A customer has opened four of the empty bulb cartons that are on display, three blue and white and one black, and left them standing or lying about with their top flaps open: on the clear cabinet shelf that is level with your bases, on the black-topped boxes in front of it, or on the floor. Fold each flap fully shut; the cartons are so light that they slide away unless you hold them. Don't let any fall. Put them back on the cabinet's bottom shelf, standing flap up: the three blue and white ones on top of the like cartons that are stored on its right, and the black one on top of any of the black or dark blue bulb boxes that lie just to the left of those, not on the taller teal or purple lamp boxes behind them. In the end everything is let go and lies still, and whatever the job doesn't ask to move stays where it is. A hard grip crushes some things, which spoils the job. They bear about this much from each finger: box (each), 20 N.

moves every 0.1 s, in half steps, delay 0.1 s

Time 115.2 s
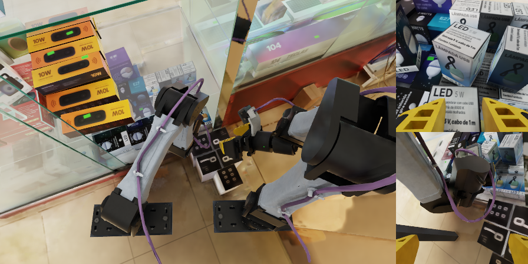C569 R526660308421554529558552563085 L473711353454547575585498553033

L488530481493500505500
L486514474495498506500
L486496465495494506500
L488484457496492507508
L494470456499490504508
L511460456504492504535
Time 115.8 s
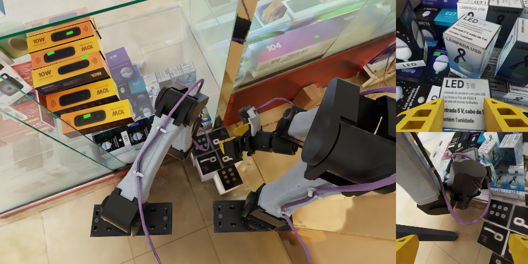C569 R526660308421554529558552563085 L471712348453550573584501554038

L524456454509492502531
L529466442509498505532
L527478432506502508517
L517492443500506508508
L512500460498508509500
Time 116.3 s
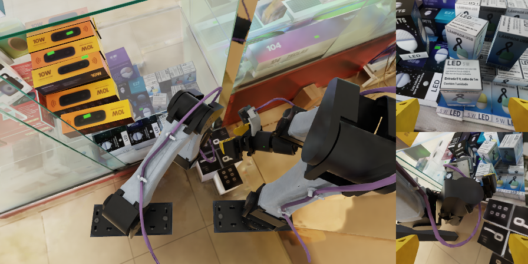C569 R526660308421554529558552563085 L479708339456549576586499551086

L502500480499504507500
L495498485499500507500
L492498488499500507500
L492498488500500506500
L492498488502500507500
L492498488502500507500
L494498492500500506500
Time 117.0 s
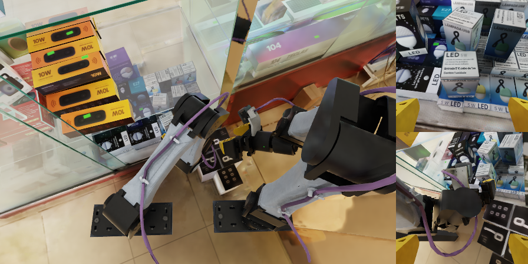C569 R526660308421554529558552563085 L481708336458549576588500548086

L493498493
L491500495
L494500497
L497502497
L497502497
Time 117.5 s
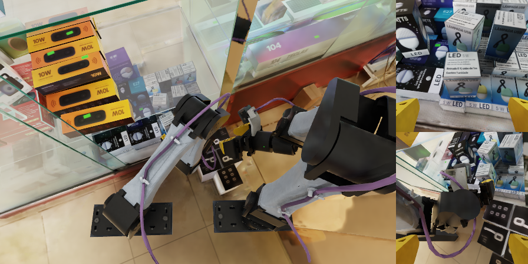C569 R526660308421554529558552563085 L480707335457548576587501548086

L499504499
L499504499
L499504499
hold
hold
hold
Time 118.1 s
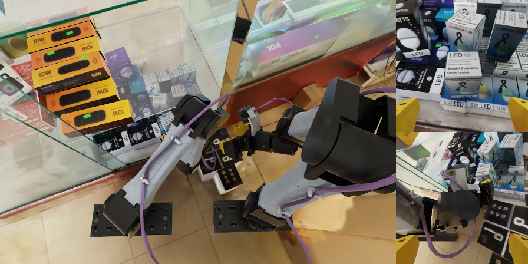C569 R526660308421554529558552563085 L480707335457548576587502549086

hold
L494518519493500502495
L486534536487502505495
L481534556490500502494
L477528569493500496494
L480522563496502496494
L485520557497506494494
